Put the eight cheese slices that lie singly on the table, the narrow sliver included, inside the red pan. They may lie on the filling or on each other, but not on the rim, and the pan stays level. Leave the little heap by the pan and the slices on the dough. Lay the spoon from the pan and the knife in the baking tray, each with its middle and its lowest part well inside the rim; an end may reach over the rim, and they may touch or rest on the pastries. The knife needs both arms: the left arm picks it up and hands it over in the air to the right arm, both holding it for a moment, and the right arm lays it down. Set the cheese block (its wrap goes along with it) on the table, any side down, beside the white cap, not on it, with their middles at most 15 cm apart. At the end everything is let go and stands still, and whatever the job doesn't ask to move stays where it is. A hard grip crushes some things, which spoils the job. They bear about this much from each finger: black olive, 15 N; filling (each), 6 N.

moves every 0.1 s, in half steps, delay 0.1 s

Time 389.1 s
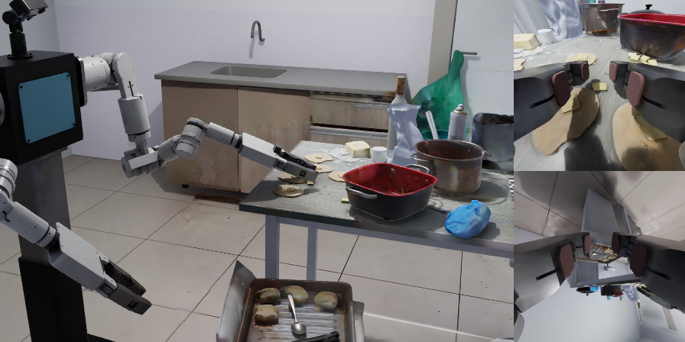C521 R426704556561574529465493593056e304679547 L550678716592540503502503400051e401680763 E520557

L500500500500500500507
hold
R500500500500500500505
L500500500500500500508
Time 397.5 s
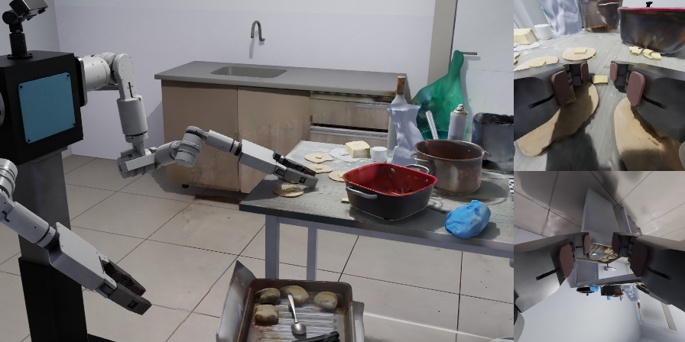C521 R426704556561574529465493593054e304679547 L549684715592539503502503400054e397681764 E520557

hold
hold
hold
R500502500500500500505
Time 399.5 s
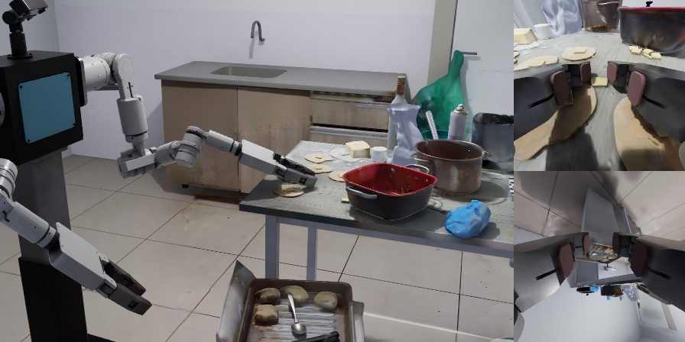C521 R426704556561574529465493593057e304679547 L550684715592539503502503400034e397681764 E520557

hold
hold
hold
hold
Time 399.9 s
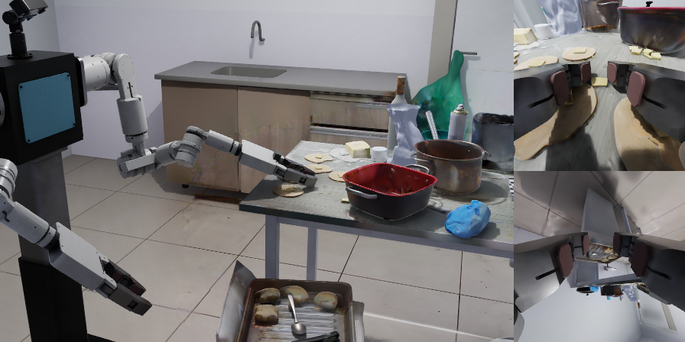C521 R426704556561574529465493593057e304679547 L550684715592539503502503400034e397681764 E520557

hold
R500500498500500500505
hold
hold
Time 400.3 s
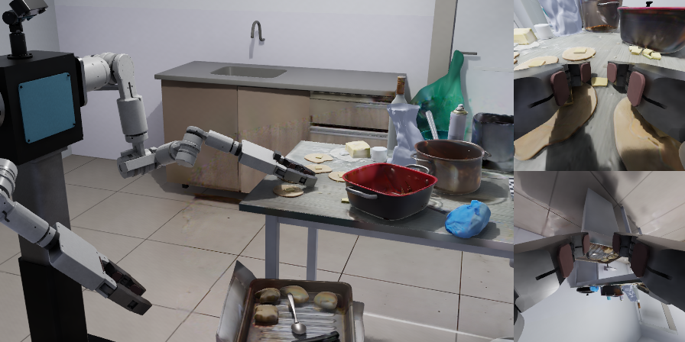C521 R426704556561574529465493593054e304679547 L550684715592539503502503400034e397681764 E520557

R500500500500500500506
hold
hold
R500500500500500500506
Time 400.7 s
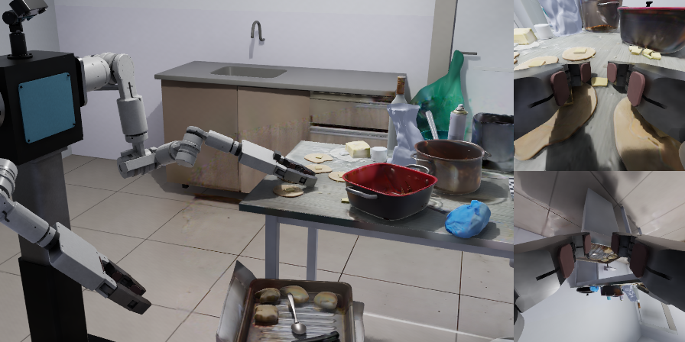C521 R426704556561574529465493593055e304679547 L550684715592539503502503400034e397681764 E520557

hold
hold
R500500500500500500505
hold
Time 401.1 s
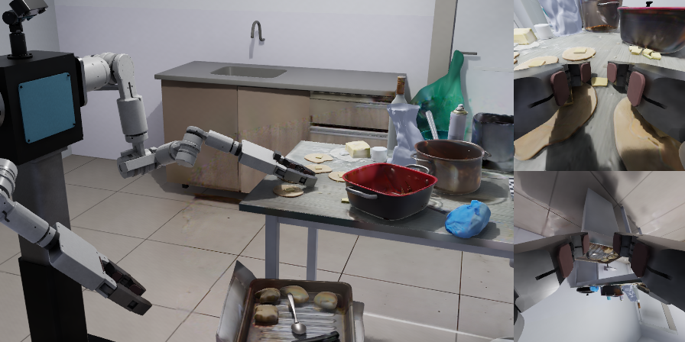C521 R426704556561574529465493593058e304679547 L550684715592539503502503400034e397681764 E520557

hold
hold
hold
hold
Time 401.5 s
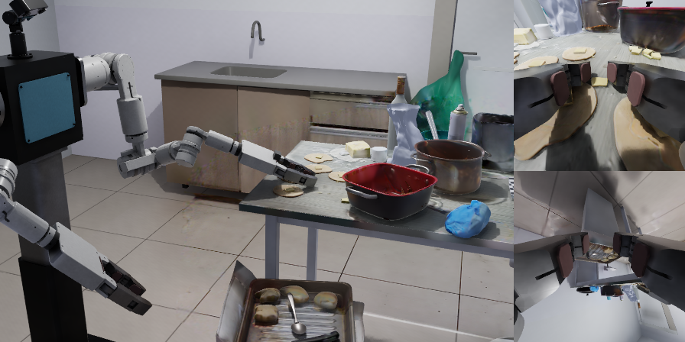C521 R426704556561574529465493593056e304679547 L550684715592539503502503400034e397681764 E520557

hold
hold
hold
hold
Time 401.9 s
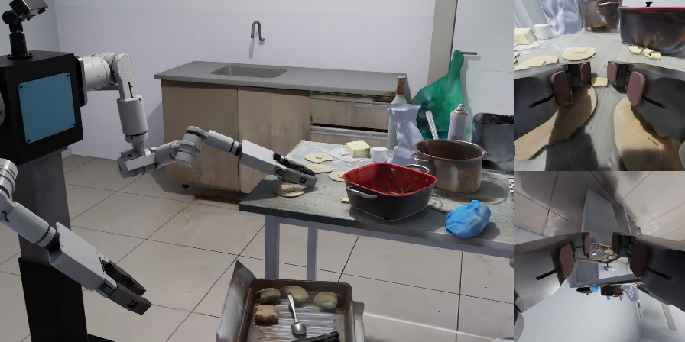C521 R426704556561574529465493593055e304679547 L550684715592539503502503400034e397681764 E520557

hold
hold
hold
hold
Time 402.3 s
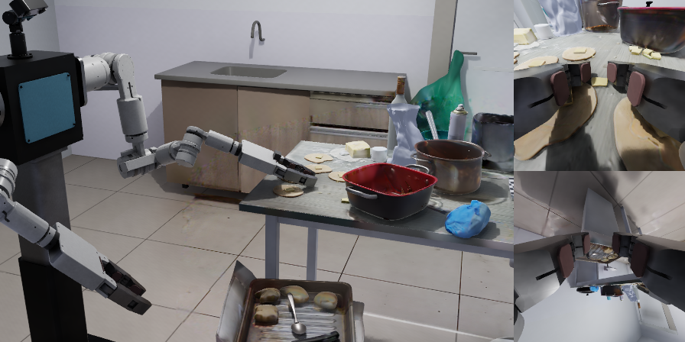C521 R426704556561574529465493593057e304679547 L550684715592539503502503400034e397681764 E520557

hold
hold
R500502500500500500505 L504490496
L510480493
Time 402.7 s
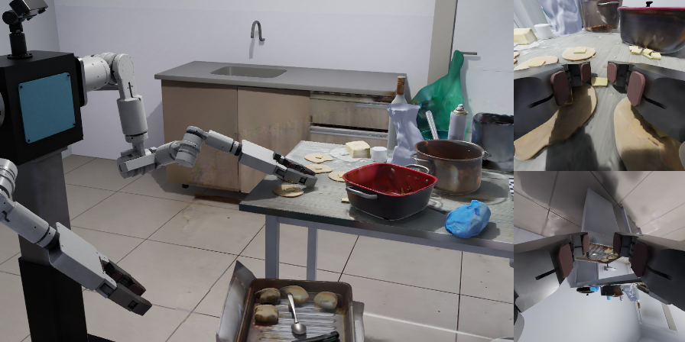C521 R426704556561574529465493593057e304679547 L550684715592539503502503400034e398681763 E520557

L516466491
R500500500500500500506 L519454489
L517454489
L515458489
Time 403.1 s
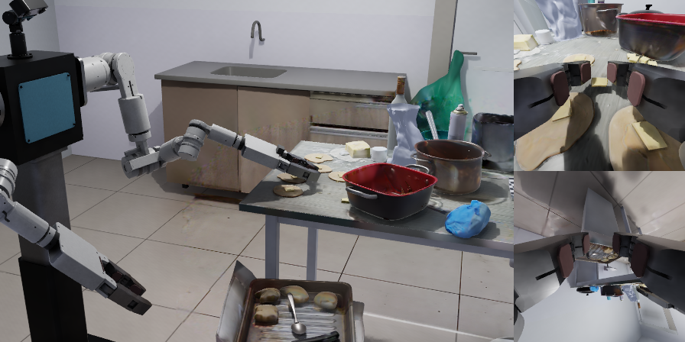C521 R426704556561574529465493593054e304679547 L552677714592540503502503400034e403679760 E520557

R500500500500500500506 L508476494
L502492498
hold
R500500500500500500506
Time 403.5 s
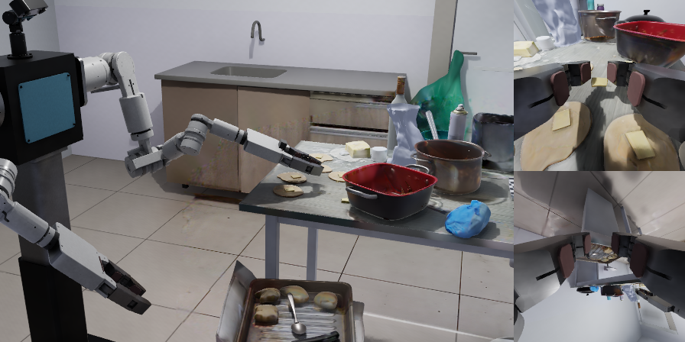C521 R426704556561574529465493593055e304679547 L554673713592539503502503400034e406678758 E520557

hold
hold
hold
hold
